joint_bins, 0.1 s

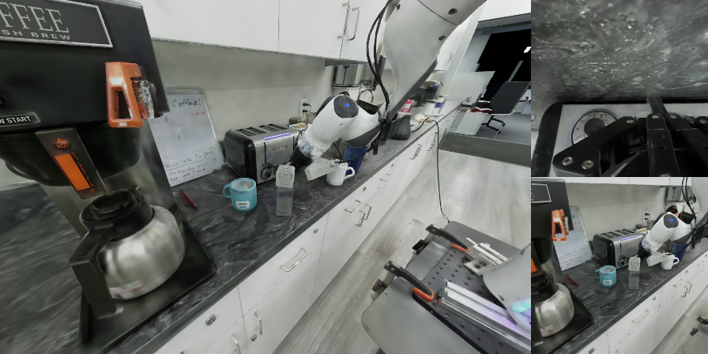R joints 35 26 -25 -120 -100 183 114, 617 185 40, 60 1 -80, -2 100 0, 0. Camera 130 583 368, 75 -45 -49, -52 -85 -2

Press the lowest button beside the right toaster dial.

128 129 128 128 132 128 124 0
